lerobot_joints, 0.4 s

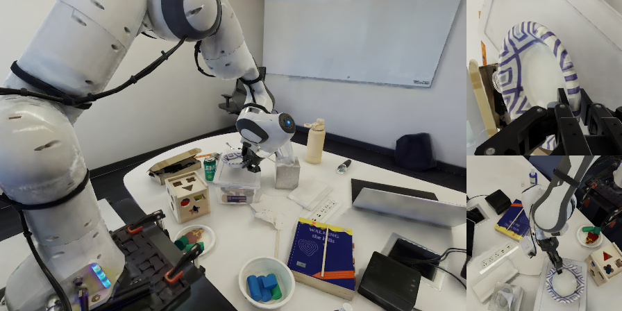R joints -6 41 5 -109 67 138 137, 627 113 181, 17 67 -72, -22 -69 -69, 17. Camera -11 -472 650, 63 64 -44, 71 -71 -2
{"j1.pos": -5.6, "j2.pos": 41.5, "j3.pos": 5.3, "j4.pos": -108.6, "j5.pos": 67.3, "j6.pos": 137.5, "j7.pos": 136.5, "grip.pos": 19}

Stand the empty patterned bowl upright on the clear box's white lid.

{"j1.pos": -5.8, "j2.pos": 46.0, "j3.pos": 6.1, "j4.pos": -105.3, "j5.pos": 70.2, "j6.pos": 140.0, "j7.pos": 133.6, "grip.pos": 19}
